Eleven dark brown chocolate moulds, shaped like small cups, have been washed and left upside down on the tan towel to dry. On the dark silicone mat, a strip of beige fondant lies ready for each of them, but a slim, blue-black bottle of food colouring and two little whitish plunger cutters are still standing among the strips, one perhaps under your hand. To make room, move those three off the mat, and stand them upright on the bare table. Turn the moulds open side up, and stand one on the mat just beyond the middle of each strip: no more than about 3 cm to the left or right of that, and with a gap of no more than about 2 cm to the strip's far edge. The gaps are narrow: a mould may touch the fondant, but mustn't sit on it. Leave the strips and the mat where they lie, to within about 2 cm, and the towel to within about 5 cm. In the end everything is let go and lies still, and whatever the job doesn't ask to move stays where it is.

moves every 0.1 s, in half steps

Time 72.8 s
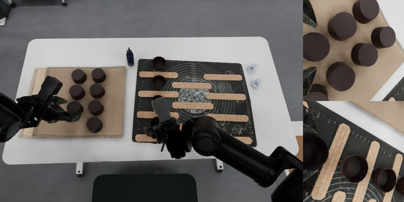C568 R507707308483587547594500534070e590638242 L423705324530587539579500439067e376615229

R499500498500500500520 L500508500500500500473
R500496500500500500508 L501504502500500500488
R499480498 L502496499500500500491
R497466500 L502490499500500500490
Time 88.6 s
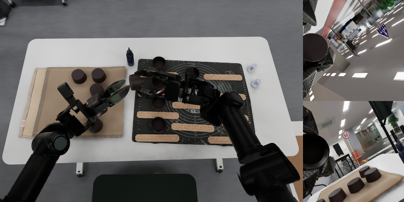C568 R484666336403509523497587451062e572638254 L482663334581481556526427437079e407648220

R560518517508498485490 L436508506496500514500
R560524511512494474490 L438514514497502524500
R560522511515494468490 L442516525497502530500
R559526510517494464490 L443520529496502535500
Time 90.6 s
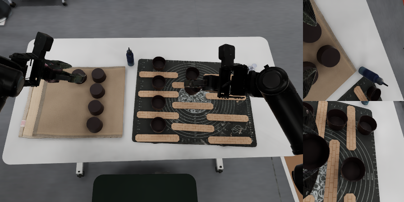C568 R543694344465586537593535509062e599623252 L428690359546578543579486440080e391619252

R519520497508494479490 L478510514497502518500
R511518498510494478490 L482512510497502518500
R514522501515494471490 L477520510494502527500
R505518496510494481490 L489510509497502518500
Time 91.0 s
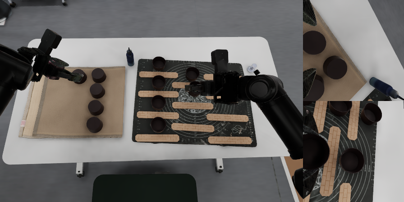C568 R547699344478588543597517514062e599625250 L424693361534585540579497439080e394617257

R502516496508494479490 L492508507499500508500e512504508
R504516502513494473490 L486516502498500507500
R492512497510494484490 L494512500
R490512495503496495490 L494510500
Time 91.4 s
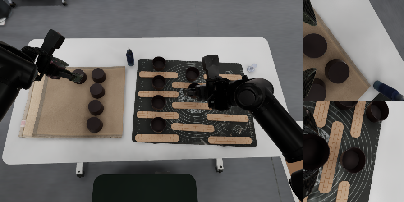C568 R547701344488587548598504518062e598626249 L422695362531587539579500439080e396617258

R500512500 L497512503
R497516500502500496490 L497516500
R499516498 L497518497
R496516495500500497490 L497518497
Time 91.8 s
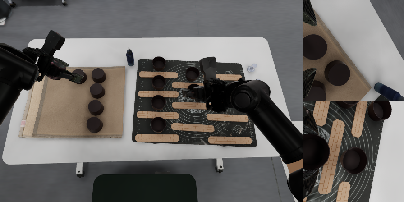C568 R547704344490587549598501518062e597627249 L422697363531586540579500439080e397618258

R502512499 L497514497
R499506498 L497508497
R498502501 L497504497
L499504498
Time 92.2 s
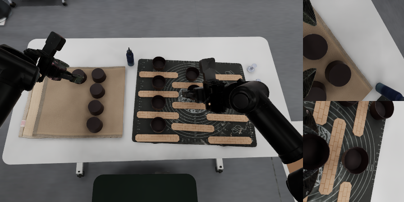C568 R547705344491587548598500518062e597628249 L422699362531586540579500439080e397618258

L499504498
L499504498
hold
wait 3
R499504498 L500510500
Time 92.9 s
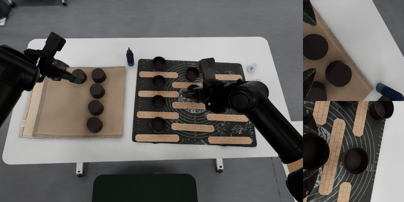C568 R547705344491587549598500518062e597628249 L422699362531587540579500439080e398618259

R496510498 L501518502
R496512495 L500530500
R498512494 L500534500
R500508497500500500523 L499528498500498500468
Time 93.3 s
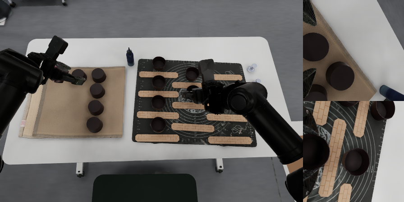C568 R547707344491587549598500518063e596628249 L422705363531587540579500439077e400620259

R500504497500500500523 L499516498500498500468
R500500497500500500520 L498506501500500500473
R500496497500500500509 L500500503500500500488
R500484497 L498494501500500500490
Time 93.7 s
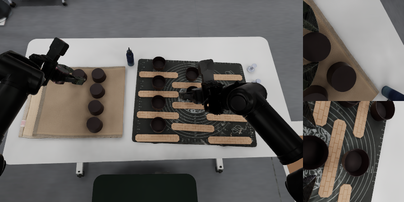C568 R546706344491587549598500518084e597628249 L422706363531587540579500439058e400620259

R500470497 L498488501500500500490
R492460499498500504500 L500464500501500502490
R484454500497502508500 L501442502
R473460497492504521500 L514430501503500495490
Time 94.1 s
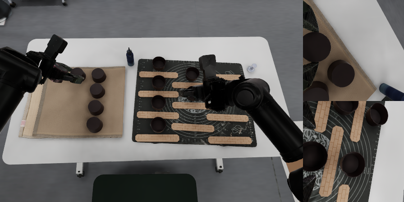C568 R545700343489587548598503518084e597627250 L422701361530587539579500439058e398619258

R462466493487506530500 L524430497504498489490
R461476492484508533500 L538444488506498479490
R457478493484508533500 L548460479506498471490
R458480492484508533500 L547474472506496468490
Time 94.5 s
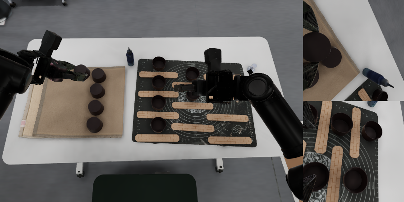C568 R534694341468587538595530511084e596626251 L431690358544579542579488440058e393620252

R457480493484508533500 L550476472506496468490
R457480490484508533500 L549480471506496468490
R454480490484508533500 L550480472505498466490
R457482490482508534500 L549480471505498466490
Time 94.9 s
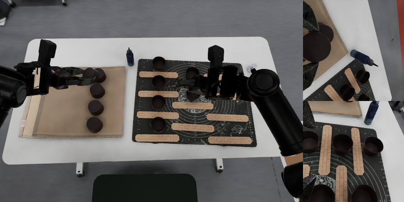C568 R525689339449581531585553501084e594628252 L442686352561565546575471441058e390625243

R455482489482506534500 L550478472506496468490e504536454
R457482490484508533500 L549480471505496469490e509538452
R455480491484508533500e477518499 L554478471505496466490
R455482489482508534500 L553476472505496466490
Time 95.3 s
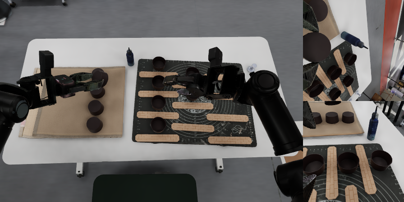C568 R515685337432569525569571490084e591630252 L453682347573548550568457441058e392632234

R454482490483508536500 L553480469505498466490
R457484490482508534500 L553478469505498466490
R455482489482506534500 L553480469504496468490
R455480489482508534500 L552476471505496466490
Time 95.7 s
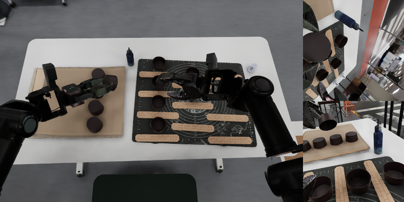C568 R505680335418553521549584478084e586633252 L464677341581527552558444441058e395639226

R455478489482508534500 L552474471505498466490
R455474489482508534500 L552470471505498466490
R457470490484506533500 L552464471506496468490
R475484493490504519500 L530478482503498482490
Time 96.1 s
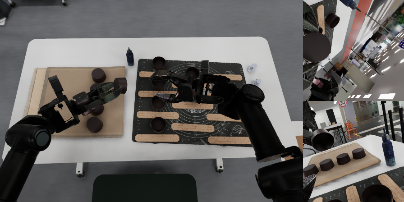C568 R497675333409536520528590466084e582637251 L474672335584508554545435439058e402645219

R475480493489504521500 L530474482501498480490
R467464492485508529500 L539456481505496472490
R462466490482508534500 L546458473505498466490
R470470490484506533500 L534462478505498466490
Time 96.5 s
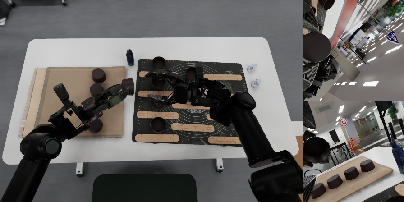C568 R490668332404519522507590456084e578640249 L482665330583489555533429438058e407648215

R482480495487504525500 L519476488504496475490
R489488496492504518500 L512488495502498485490
R497496500495502510500 L504494499501500492490
L500496503
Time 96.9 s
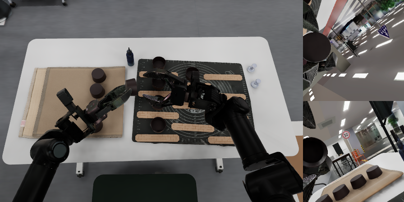C568 R488666332403510523497588452084e576641248 L484663329581481556526427437058e411651213

L497496503
L500494503
L498496501
L498496501
L498496501
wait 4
R492502499 L507500502
R485504498 L514500504
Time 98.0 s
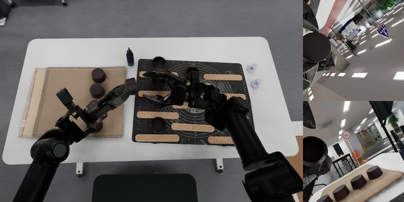C568 R487666332403509523497587451084e575641249 L484662330580480556526427437058e412651213

R478504496 L522504504
R475500496 L525508504
R482498497500500500468 L518508503
R492498497502500499468 L510506502
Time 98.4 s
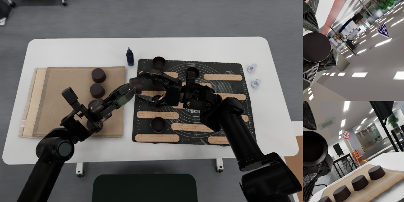C568 R483666331403509523497587451080e573642248 L488662330580479556525427437058e414651214

R499500498502500499473 L504508502
R500504497500500497488 L506504500
R500506497499500498491 L504502499498500501522
R499504496500500500491 L502502499498500501522
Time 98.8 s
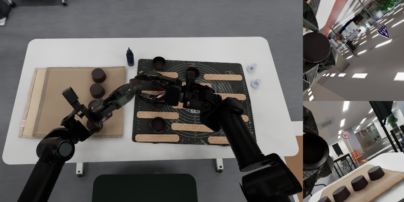C568 R483665331403510523497587452062e574642247 L488663331580480556526427437060e414651214

R504504499500500500491e512492505 L496500498500500500519
R510500505e514490509 L489502496500500500509
R532506509500500497490 L472502493500500503500
R546508510502500496490 L460502490
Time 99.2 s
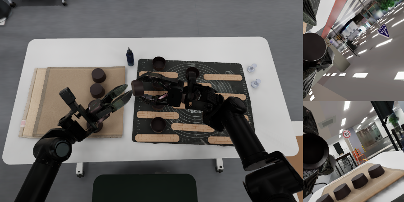C568 R486667331403510522498587452062e577641248 L485662330581480556526427437080e411650213

R559514510507500486490 L456508486496500514500
R559518504511496477490 L459518480494500524500
R558520497516494470490 L460520479495502531500
R557518495519494467490 L465526478495504534500
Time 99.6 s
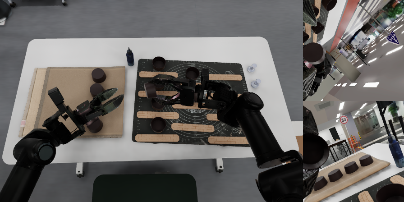C568 R498672330405526520516590459062e584637248 L477665326583496555538430439080e402646210

R554520492519494464490 L465526478495504537500
R555522489519494464490 L466528479495502537500
R552520489518492466490 L467528478495502537500
R555522489518492466490 L466530477495504537500
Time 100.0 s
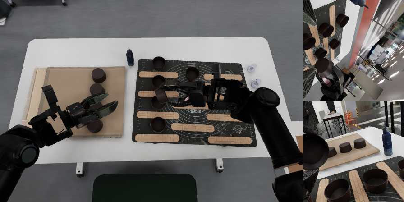C568 R509678327414547519541587472062e592634245 L470671322582520554554440441080e392639209

R553522491519494464490 L466528477496504535500
R555522489519494464490 L466530479493504535500
R552520489518492466490 L467530478493504535500
R554522492518492466490 L466526479496502535500
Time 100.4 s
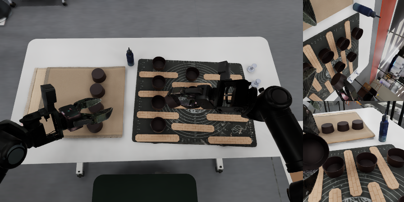C568 R520684325427565522564576486062e599631241 L463677318575542550566453441080e385632209

R553522491519494464490 L466526479496502535500
R553522488519494464490 L466528477495504537500
R550520488518492466490 L466526479495504537500
R552520489518492466490 L467524481496504535500
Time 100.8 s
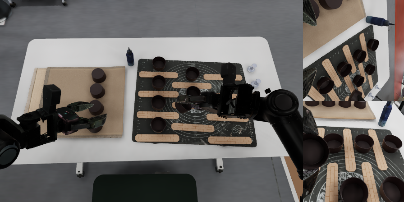C568 R531689322445579528582558499062e604628237 L456683314563562547575469442080e380626211

R552520489518492466490 L469528480495504534500
R550522488518492466490 L469528480493504535500
R545524490519492467490 L469526480495504537500
R539526490519494467490 L473524481495504534500
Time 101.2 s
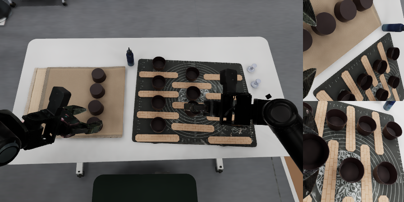C568 R542695321465586537593534509062e608627232 L449689310545578543580486441080e379624215

R520516493511496479490 L487514488499504520500
R508516493510494481490 L491512492497502518500
R514520501515494471490 L481522487497502527500e517518525
R500514494510494481490 L493512492498504515500
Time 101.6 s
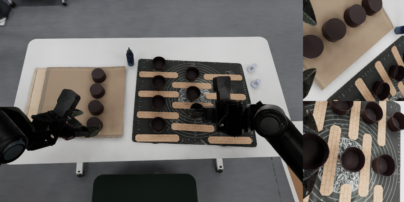C568 R546699320479588543597516515062e608628230 L446693307534585541580497440080e380626219

R493512495510494484490 L497512497499502508500
R503514503514494474490 L490518498499500508500
R492508497510496484490e483520496 L495516494
R489506496e488514495 L495514497e494490505
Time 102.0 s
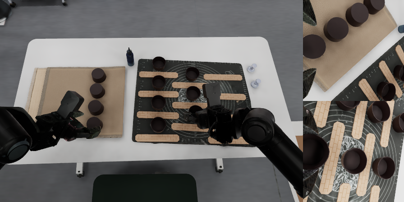C568 R546702319489587548598502519062e606630230 L445695307531586540579500439080e381626220

R498508504502500499490 L494516500e493488504
R498512504503500497490 L495520497
R497512503 L495518497
R497512500502498499490 L495518497
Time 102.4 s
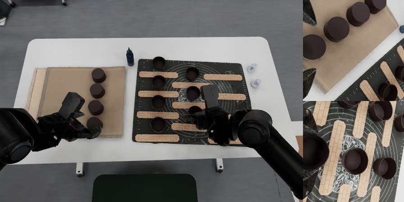C568 R546705319490587549598500519062e605632229 L445697307531586541579500439080e380625220

R498508501 L495516497
L496512495
R497498503 L497506497
R498498504 L497506497
R498498504 L497506497
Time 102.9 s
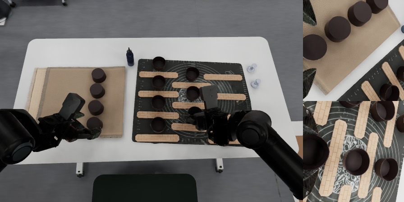C568 R546706319490587549598500520062e604632229 L445698307531586540579500439080e380625220

R498498504 L497506497
L497504497
hold
hold
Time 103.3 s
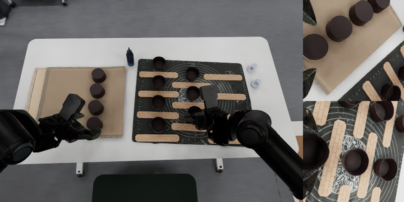C568 R546705320490587549598500520062e604632229 L445699307530586540579500439080e380625220

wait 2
R499504498 L498508501
R496508498 L500518503
R496508495 L502530499
R499508496 L504534499
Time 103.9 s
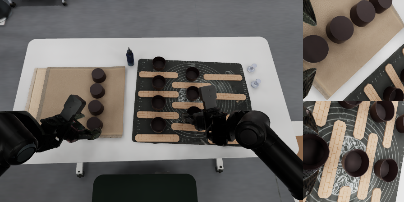C568 R545706320490586549598500520062e604632229 L444703308530586541580501440080e381626220

R500506497500500500523 L505526496497500500468
R500504497500500500523 L505518496497500500468
R500500497499500498519 L503506500500500500473
R500496497499500498509 L503500500502500499488
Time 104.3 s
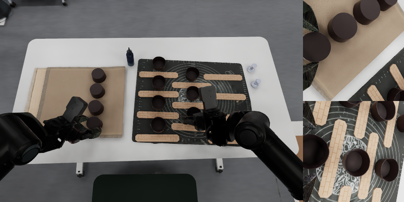C568 R546707319491587549598499520083e604632229 L444706307530587540580500440058e382627220

R497482500 L503494500500500500490
R497468500 L502490499500500500490
R494456505500502506500 L504466502500500500490
R492454507498502510500 L505444503
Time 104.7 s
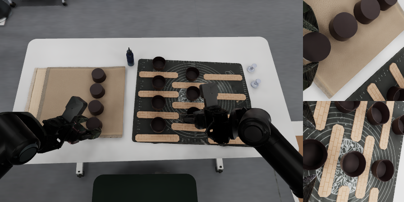C568 R544702319489587548598501519084e604632230 L444704306529587539580500440058e381627220

R489460512493506519500 L516430515505500493490
R483466515488508526500 L527432519505500488490
R483476517487510530500 L540448521506500479490
R479478518486510533500 L551458527506498471490
